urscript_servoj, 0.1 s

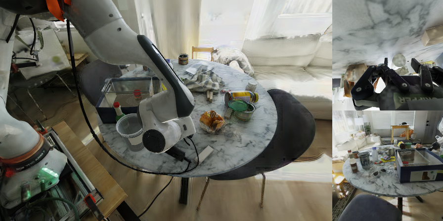R joints -12 36 -28 -126 110 124 -136, 524 -278 21, 74 25 -63, -19 97 17, 60. Camera 125 -572 576, 52 52 -68, 67 -74 -6
servoj([-0.2082, 0.6288, -0.4887, -2.1979, 1.9214, 2.1593, -2.3758])
rq_move(73)

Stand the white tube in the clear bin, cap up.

servoj([-0.2196, 0.6395, -0.4853, -2.1939, 1.9435, 2.1317, -2.3878])
